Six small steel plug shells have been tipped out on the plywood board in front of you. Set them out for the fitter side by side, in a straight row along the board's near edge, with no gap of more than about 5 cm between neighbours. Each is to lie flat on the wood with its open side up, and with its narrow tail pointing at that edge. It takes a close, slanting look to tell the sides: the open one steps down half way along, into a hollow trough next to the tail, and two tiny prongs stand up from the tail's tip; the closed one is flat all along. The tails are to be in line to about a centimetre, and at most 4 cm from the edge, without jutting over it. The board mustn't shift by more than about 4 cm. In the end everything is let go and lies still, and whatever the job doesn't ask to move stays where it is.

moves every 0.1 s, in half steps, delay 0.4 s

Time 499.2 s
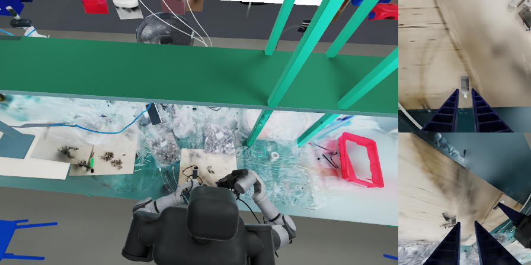C563 R534822324463592514424479439022e599765258 L500840323502594534600500496021e440777276

R493528545501486476500 L500478500
R489534558501484478500 L502472502497498492500
R489540558500486482500 L502472504494496485500
R492538555500490482500 L498474504494494483500e467490512
R494526539501492488500 L500482504495496489500e474488517
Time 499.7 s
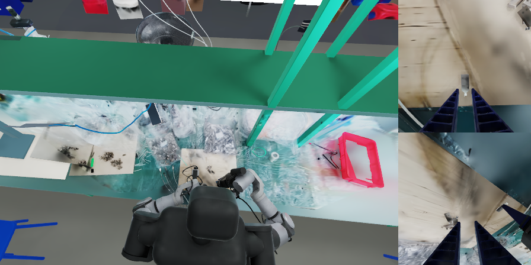C563 R534824327468594513424483437022e597765262 L500839322501594534600500496021e439777276

R497522525499492488500 L501472506497498488500
R500524518498492486500 L502464504494496487500
R496522517498490486500 L498464504494496487500
R500518514499492488500 L500470502495498489500
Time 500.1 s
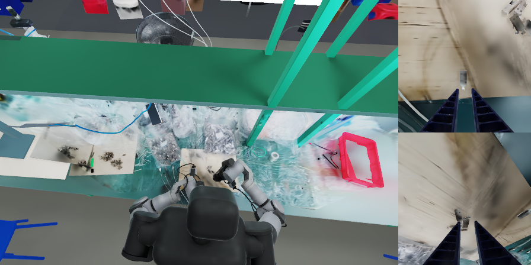C563 R531831338479597512429493430022e589765275 L500834322509595529600491499021e435776277

R499512510499494492500 L498478502497498492500e481490512
R502506504 L498484502497498492500e480488514
L500484504497498490500
L502486504497496490500
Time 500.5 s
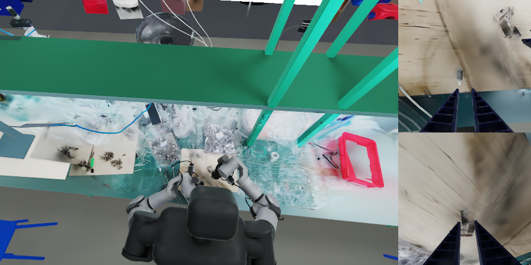C563 R531835342487599510432498427022e584764281 L500828322517595526598482501021e432774279

L500488504497496492500
L500488502495498491500e481488510
L500486504495498491500e477486513
L499490506
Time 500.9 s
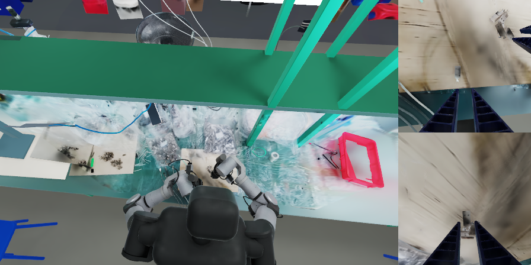C563 R531836343489599509433500426022e582763282 L500824322523595523597476504021e428772280

L502494504
L500498504
hold
hold
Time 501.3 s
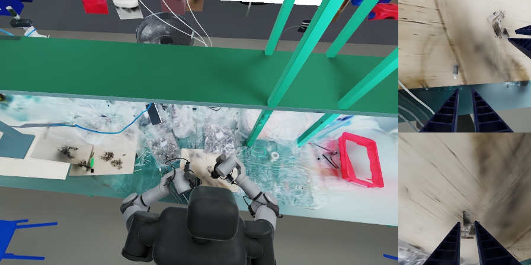C563 R531836343489599509434500425022e582763283 L500822322528594520595471506021e425771281

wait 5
R500506500
R502510500
R500512500
R500508498
R498508498
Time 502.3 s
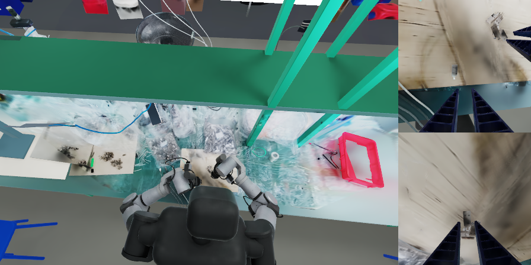C563 R531836343489599509434500425022e583763283 L500822322528594520595470506021e425771281

R496510498
R496512498
R496514498
R496514500
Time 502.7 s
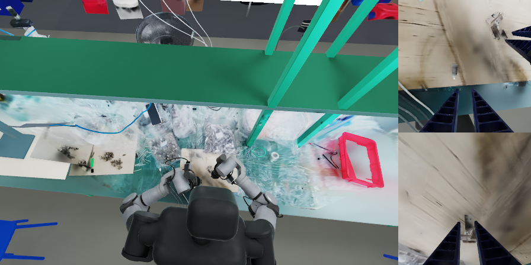C563 R531838343490599509434500425022e582763282 L500822322528594520595470506021e425771281

R496512498
R498508498
R498504498
R500500500
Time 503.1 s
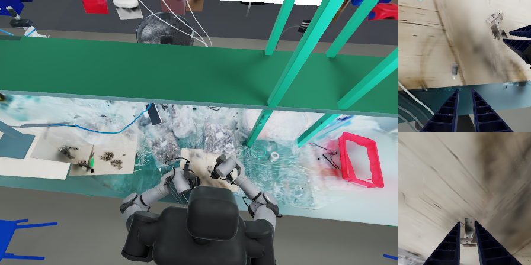C563 R531840343490599509434500425022e582764282 L500822322528594520595470506021e425771281

hold
R500498500
hold
R500498500500500500478
R498500500500500500478
R498500500500500500490
R498500500500500500490
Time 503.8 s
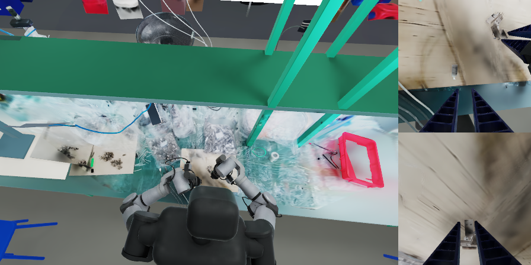C563 R531841343490599509434500425022e581764282 L500822322528594520595470506021e425771281

R498498500500500500490
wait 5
R502488500 L500500500500500500509
R502476500 L500500500500500500509
R502470502507490511491 L502490502495496489505
R498472500513480523491 L502478504487494477500
R504468496513480525491 L499470512483492474500e468486498
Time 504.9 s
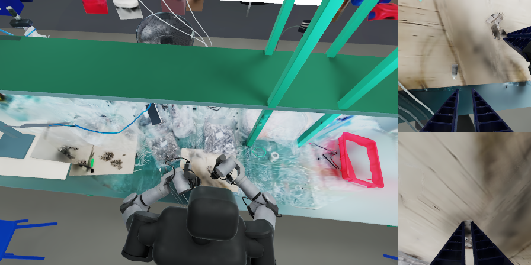C563 R531840343490599509434500425011e582764282 L500822322528594520595470506023e425771281

R499458494513480525491 L500464518483492474500e474486503
R499454494517480524491 L501462524485492476500
R499458492517480526491 L503466524483492474500
R497460490517480524491 L505470524481492474500
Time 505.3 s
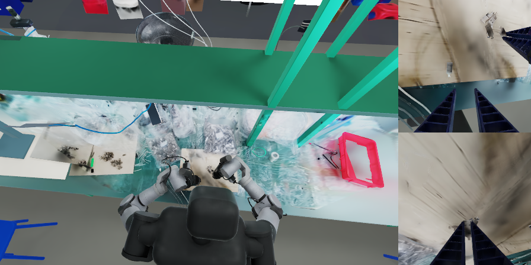C563 R530834343479597513441498419011e588763279 L501819322538591515591460510030e423770280

R499462492519482524491 L503470524481492476500
R497462490521482524491e521504455 L507470523483494476500
R499466490521482522491 L509472523481494474500
R495466491521484522491 L511474521479494474500
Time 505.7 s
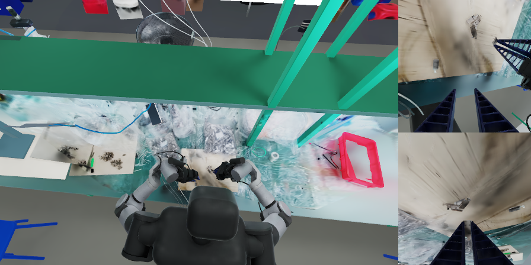C563 R529825342459589519455498411011e597762271 L503811326555584506581445520030e419768281

R499468492523484522491 L511476521479494476500
R497470490523484523491 L512476517479494476500
R499472492523488522491 L512478515479496476500
R497476492525490521491 L512480513479496476500
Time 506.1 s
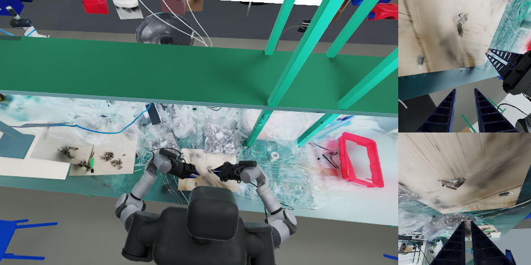C563 R527816340441577525468506405011e601762263 L504805330569572497569435531030e420768283

R495476493525488521491 L514482513477496477500
R495478493525490521491 L515484510477498477500
R495478495525490521491 L517486510477498477500
R493482493525492521491 L517488506477500477500
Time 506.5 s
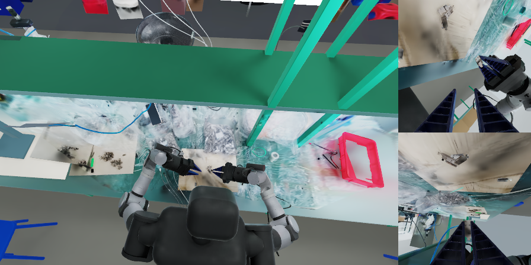C563 R526809338426561529478519404011e602764257 L506800334581558490556429543030e423768285

R494482497527492521491 L519490504477500477500
R491484495527494521491 L518494502477500478500
R492486497527496521491 L518498498475500479500
R490490497527496521491 L514500496475502477500
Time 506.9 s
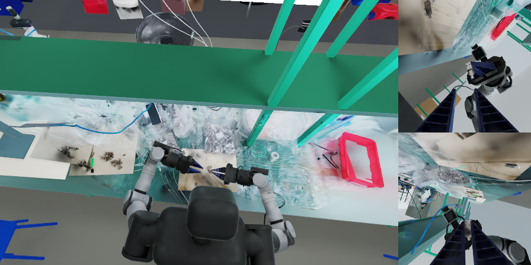C563 R524803337415542532483535408011e598767252 L509796336590541484543429555030e428768288

R490492501529496521491 L512500497477502477500
R493496505524498519491 L516502496484500488500
R496500504518500516491 L519502494494500497500
R498500504516500512491 L519502494e494498501
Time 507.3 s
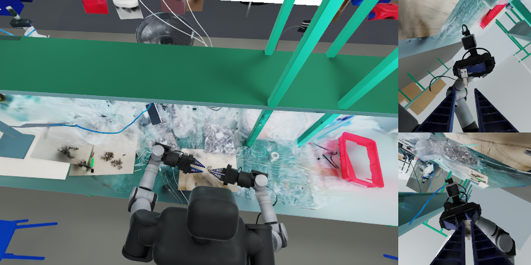C563 R521799336409522534481552416011e591772251 L513794337595523478531432566030e434767292

R500500504511500509491 L515504492e490496503
L509508491
L511502493
L511502495
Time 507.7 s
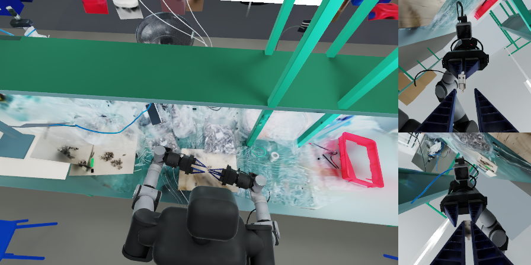C563 R519798336406504534475563426011e584774255 L516794337597513477526435572030e438767295

L513504492
L513504492
L509502495
L504502496
